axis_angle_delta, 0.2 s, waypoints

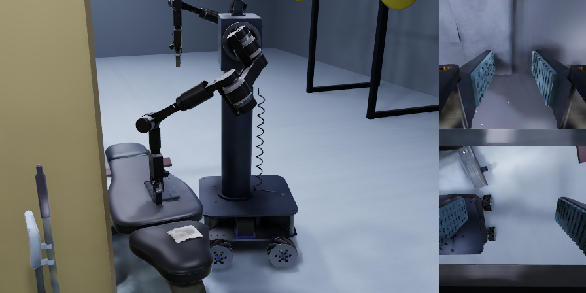R 350 -502 405, 1 1 -100, -3 -100 -1, 84. L 419 452 18, 0 0 -100, -28 96 0, 40. Base. Camera 249 2210 888, -5 -94 -34, -100 5 0

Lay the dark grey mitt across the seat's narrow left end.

right position: 0.0 0.0 0.0; rotation: -0.69 -0.60 -0.40 0.1
left position: 0.1 -0.4 0.1; rotation: -0.61 -0.12 -0.78 0.6; gripper: 0.0
base: 0.0 0.0 -0.1
